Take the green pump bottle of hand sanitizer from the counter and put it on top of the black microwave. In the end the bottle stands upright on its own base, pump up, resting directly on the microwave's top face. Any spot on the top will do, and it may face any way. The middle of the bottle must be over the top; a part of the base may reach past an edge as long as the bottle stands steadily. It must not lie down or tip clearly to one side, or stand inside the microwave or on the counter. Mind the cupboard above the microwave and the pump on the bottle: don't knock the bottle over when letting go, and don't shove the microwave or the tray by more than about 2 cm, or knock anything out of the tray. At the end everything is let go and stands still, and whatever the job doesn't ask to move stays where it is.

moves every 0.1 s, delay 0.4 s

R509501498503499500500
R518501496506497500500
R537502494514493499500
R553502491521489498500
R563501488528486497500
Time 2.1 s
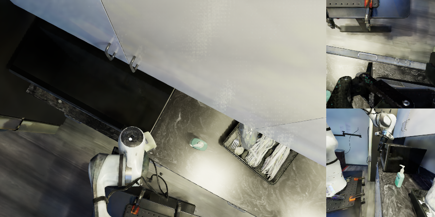C584 R465826225489596473405498531087e475726127

R566500486532484497500
R563499486535482496500
R560499487536482496500
R558500490536481495500
R556500493536481496500
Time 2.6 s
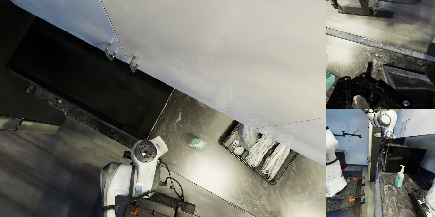C584 R478828226490599491403492521087e475726118

R556501498535481497500
R556500503535481498500
R562501509530484499500
R568502515524487499500
R566501519515492499500
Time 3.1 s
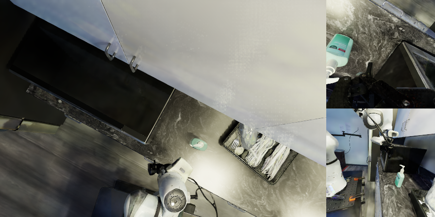C584 R503829226492594532400493496087e477730097

R563501522508495499500
R551499523503497498500
R541499522501498497500
R525500517500498498500
R515500512
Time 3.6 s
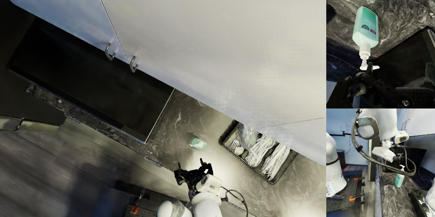C584 R527830227485580559402497479087e492733092

R508500507
R505498505
R504498504
R503497504
R502498503
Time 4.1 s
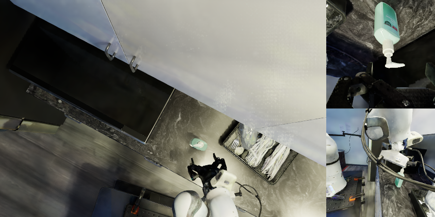C584 R539831232487579560402500478087e498732100

R501499502
hold
hold
hold
hold
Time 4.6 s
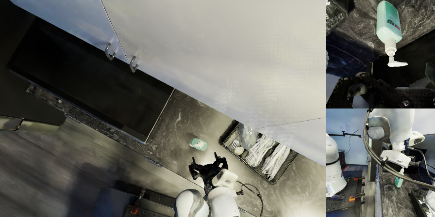C584 R540830233486579560403500478087e499731101

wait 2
R499500507
R498500515
R498508526
R498517534
R501531529
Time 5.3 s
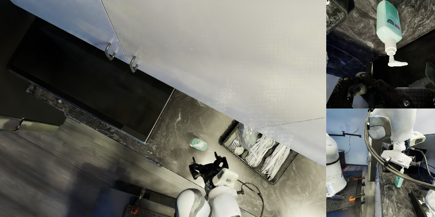C584 R540830233485579560403500477087e499731102

R505541520499501496500
R508542510499502495500
R509538504499502496500
R508527501500502496500
R507520501500502497500
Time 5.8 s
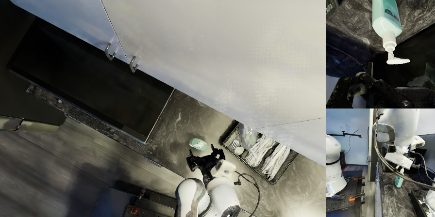C584 R537835241482578560403496475087e503731110

R506511501501502497500
R505505501
R504502500501502498460
R504501500501502498460
R503501500501502498460
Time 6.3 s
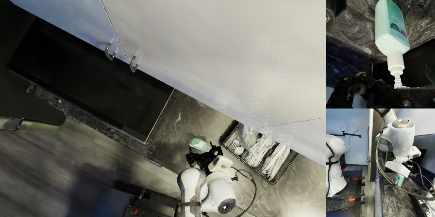C584 R537847243483579559403498475087e507731121

R503501500501502498460
R501501499500501499460
R500502498500501500460
R499502498500500500460
R499502498500500500465
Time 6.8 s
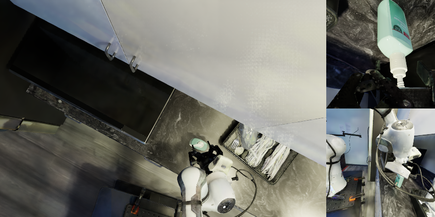C584 R539848243485579559403499476059e508731122

R498501498500500500475
R498502498500500501478
R499502498500500501478
R498502498500500501479
R498502498
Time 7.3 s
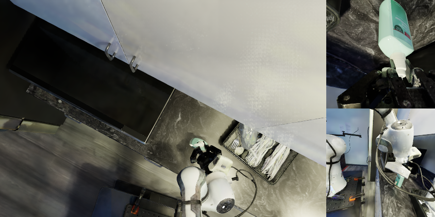C584 R539848244486579560403500477021e508731122

R498502498
R498492499
R499482499
R499464499
R500447502
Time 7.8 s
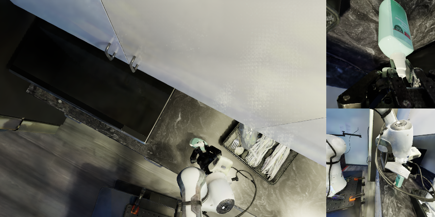C584 R539848244486579560403500477021e508732121

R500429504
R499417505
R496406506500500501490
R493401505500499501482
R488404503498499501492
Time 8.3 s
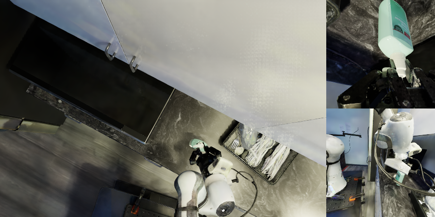C584 R538840243486579560403501476021e504730116

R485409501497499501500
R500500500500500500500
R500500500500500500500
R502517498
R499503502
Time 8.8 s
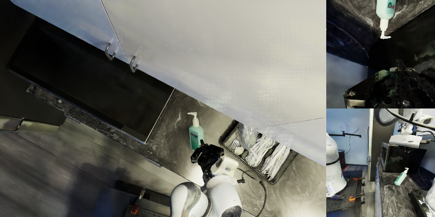C584 R535807246485576563403502475000e496730103

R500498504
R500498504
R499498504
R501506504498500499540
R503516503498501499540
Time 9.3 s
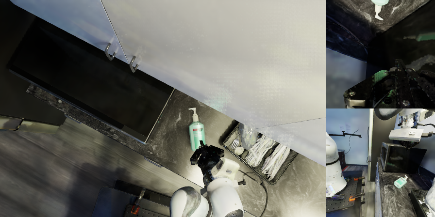C584 R534804245484576563403501474000e495731100

R506535501492502498540
R508552500487503497540
R510568500479505496540
R513577500472508495540
R516581502467509493540
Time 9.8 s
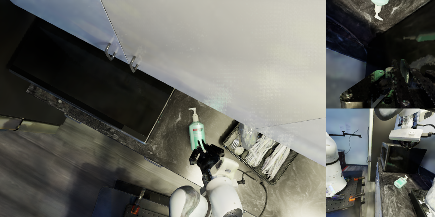C584 R534805246484576563403501474016e495730102

R517580504463510492538
R518580506462510492529
R520580507462510492519
R521575507467509493510
R521570508472508494500
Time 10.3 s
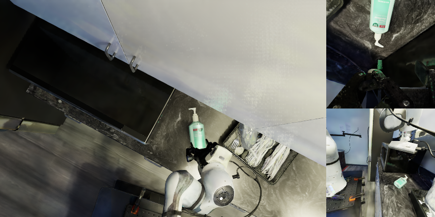C584 R534828245490590543402499478063e492727119

R520555506480506495500
R517542504487505497500
R512524502492504499500
R508510499495504501500
R505501499497504502500
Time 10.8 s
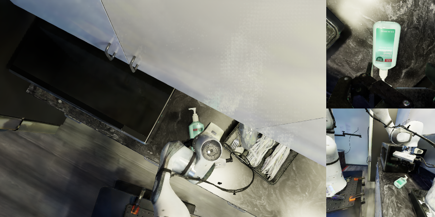C584 R537854248499600508401500486087e486731151

R503498498498504502500
R501499497498504503500
R500500496497504503500
R500500496498503502500
R501500498498502501500
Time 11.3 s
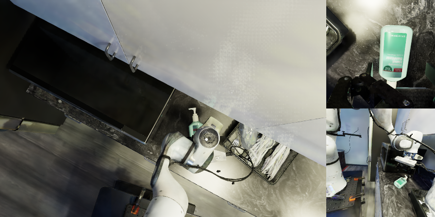C584 R540863250503600501401503486087e485736162

hold
hold
hold
hold
hold
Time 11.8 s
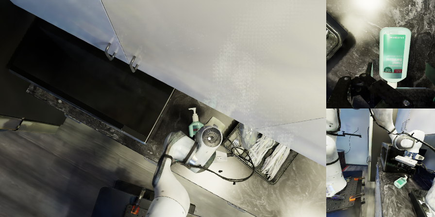C584 R540862249501600499401500490087e485736162

hold
hold
hold
R499508504501500500500
R498516509
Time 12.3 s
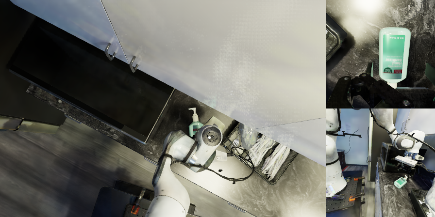C584 R540862249501600499401501490087e485737163

R497529513502501500500
R499539517
R502545515
R504547512
R506541509
R507535507502498499500
R507525506503498499500
R506518506503498499500
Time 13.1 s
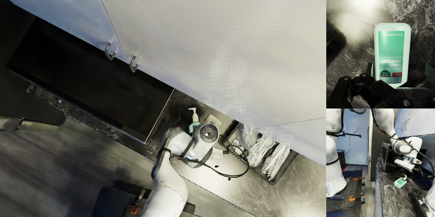C584 R538873252499600498400499492087e485740169

R505510506503497499500
R504504506503497499500
R504501505504497499500
R504500505504498499500
R504500504503498499460
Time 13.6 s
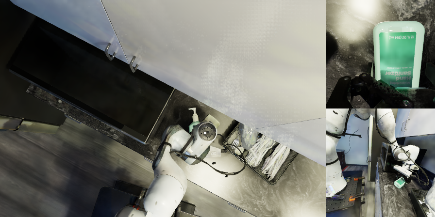C584 R538884252499600497400499493087e486746177

R504501503503498499460
R503501502503498499460
R502501501502499499460
R501502499501499499460
R500502498500499499460
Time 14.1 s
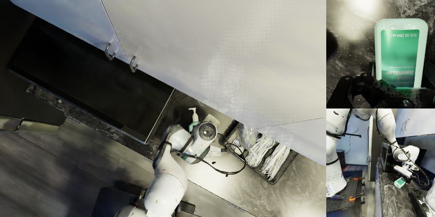C584 R539885253500600498400499492080e486747177

R500502498500500500460
R499502497
R499502497
R499502497
R499496497
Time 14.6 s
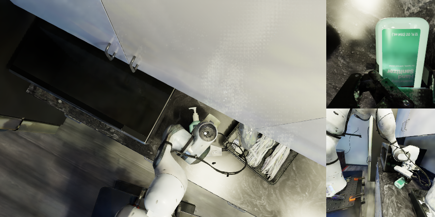C584 R540885254500600500400500491067e486747177

R499490497
R499476496
R498463496
R495445489
R491429481
R482419469504498504490
R475416460510496508490
R471420454516493512490
R470425451519490514490
R470431456523488516490
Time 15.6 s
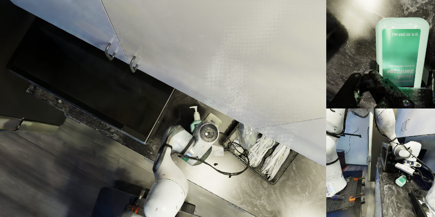C584 R540875255501600502401501489067e486742171

R471435464525488516490
R472438472526488516490
R473440477526487516490
R473441483526487516490
R473441486526486517490
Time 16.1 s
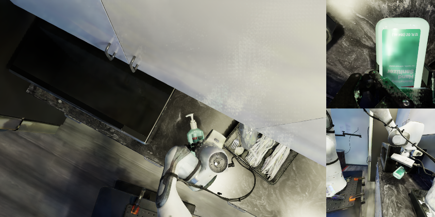C584 R534852244488597521402492479066e488729143

R473440490527486518490
R472440494527485518490
R472439498527485518490
R472439501527485518490
R474438503527485518490
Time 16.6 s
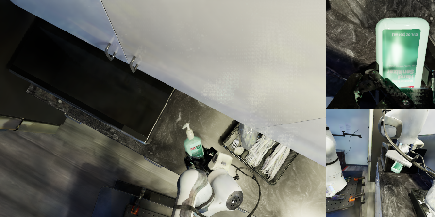C584 R530834237469583546408486463066e490727120

R476436505527485518490
R479433507527485518490
R480431508527485518490
R481429508528484517490
R481427507528484517490
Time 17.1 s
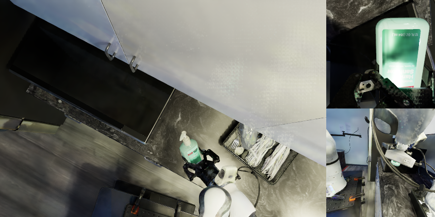C584 R523818236448558562418485445066e494728108

R480422507527484517490
R480418507526485516490
R475416511521487513490
R470417514516489510490
R458425519510491507490
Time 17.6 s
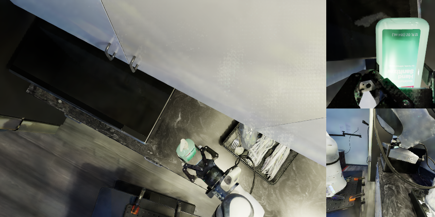C584 R518798239430526567429492430066e500730107

R449433523506493506490
R441451529503494505490
R438466534501496505490
R439480536500497505490
R441490535499497504490
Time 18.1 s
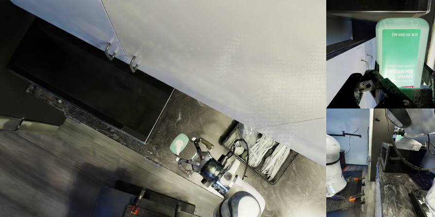C584 R508775246422504563437502422066e503731107

R447499531499497504490
R453504529500497503490
R464510523500498502490
R472515518501498502490
R481515511501498502490
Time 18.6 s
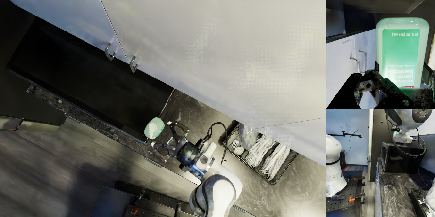C584 R487768259421502561439502421066e501730111

R488514506502498503490
R492508502502497503490
R495502499503497504490
R495493497503496504490
R494490496503496503490
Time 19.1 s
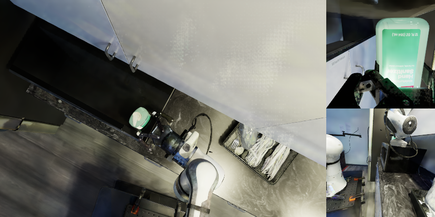C584 R476778267421504562438500421066e497728121

R494490497503496503490
R494491497503496503490
R494491497502496503490
R494491497502496503490
R494491497502496503490
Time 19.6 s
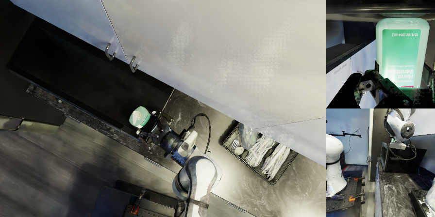C584 R476782268422504563437500422066e496728124

R495491498502497502490
R498491499
R500492501
R501494501
R501496501
R501498500
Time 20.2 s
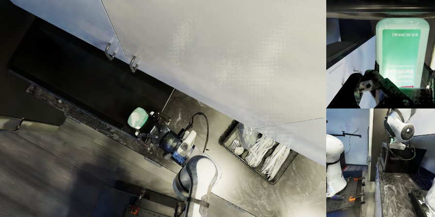C584 R474781267420501560440500420066e496728124

hold
hold
hold
R500502499
R500505499
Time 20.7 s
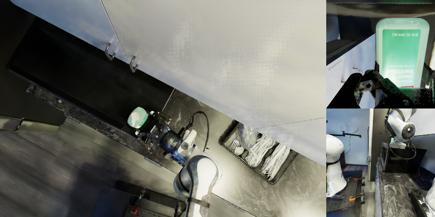C584 R474779268420500560440501420066e496728125

R500507499
R499510499
R499512499
R498514500
R499514500
R499514500
R499514499
R499516499
R498516499
R498516500
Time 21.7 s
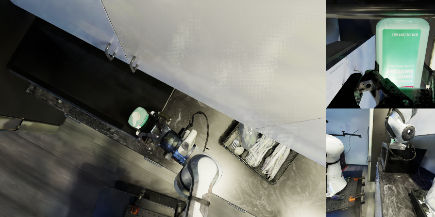C584 R474781268420500560440500420066e496728126

R500500500500500500490
hold
hold
hold
R500500500500500500521
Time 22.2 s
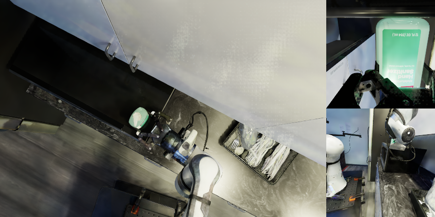C584 R475782268420499559441499420066e495727127

R500500500500500500521
R500500500500500500521
R500502500500500500515
R500505499499500500505
R500506499
R500507499
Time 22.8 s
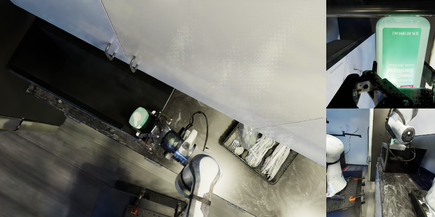C584 R475781268419498559441500419077e495727127

R500507499
R500506499
R500505500
R501503500
hold
R504500497
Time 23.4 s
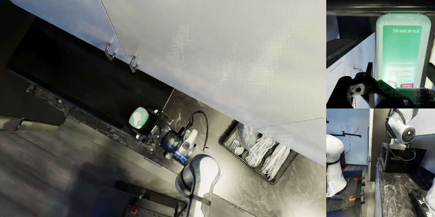C584 R475781268419498559441500419087e495727127

R507499495
R514499489
R520498484
R527497476
R533495469
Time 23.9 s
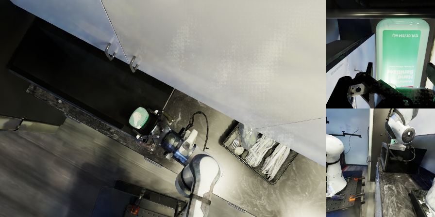C584 R475782268419498559441499419087e495727127

R536490465
R537486463
R532484465
R527484468
R518487475
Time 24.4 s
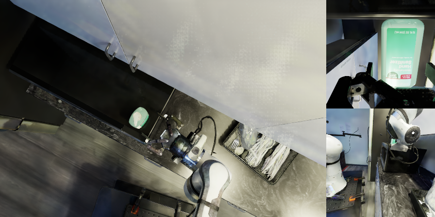C584 R485782263420498560440499420087e496728125

R512489480
R505494486
R501497490
R499499493
R498500494
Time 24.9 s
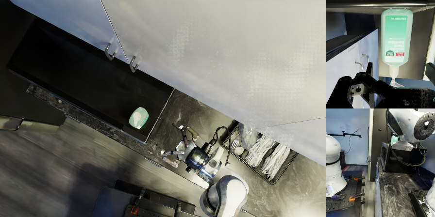C584 R497777254421497561439499421087e499729117

R499500494
R499499495
R500498497
R500498498
hold
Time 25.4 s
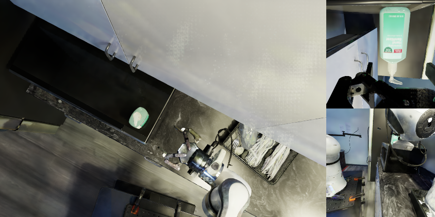C584 R498776252420498560440499420087e500729115

hold
R498500502
R499501502
R500501502
R501501502
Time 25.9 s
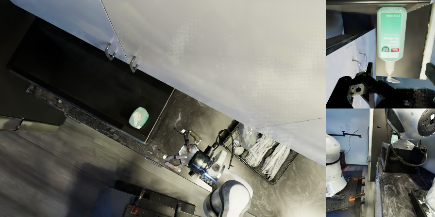C584 R498776250419498559441499419087e501729113

R502501502
R501501502
R501501502
hold
hold
